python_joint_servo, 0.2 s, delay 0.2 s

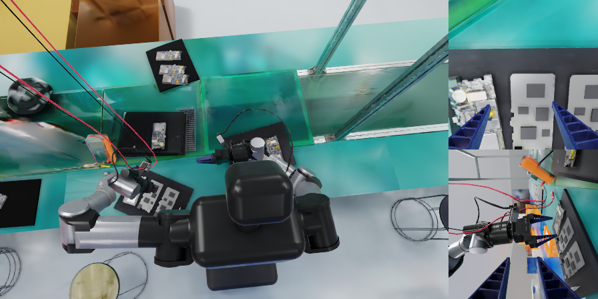R joints -37 -18 46 -63 -137 55 -114, 309 159 172, 0 100 0, 0 0 -100, 35. L joints -21 102 -63 -113 75 26 84, 237 428 67, 21 -9 -97, -43 -90 -1, 80. Camera 0 55 1288, 30 -2 -95, -9 -100 -1
right.servo_j([-0.650, -0.312, 0.806, -1.101, -2.390, 0.959, -1.986])
right.gripper.move(0.035)
left.servo_j([-0.373, 1.779, -1.103, -1.979, 1.315, 0.460, 1.474])
left.gripper.move(0.080)

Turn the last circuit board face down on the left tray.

right.servo_j([-0.653, -0.315, 0.816, -1.101, -2.403, 0.956, -1.991])
right.gripper.move(0.036)
left.servo_j([-0.278, 1.811, -1.121, -1.846, 1.819, 0.203, 2.004])
